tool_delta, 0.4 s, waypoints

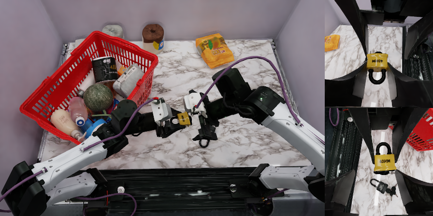R 93 690 329, -79 61 -6, -17 -14 98, 96. L 58 692 343, 97 7 23, 22 9 -97, 44. Camera 938, 0 87 49, 100 0 0

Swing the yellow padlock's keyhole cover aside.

R485493503501495503501 L498501499499499499456
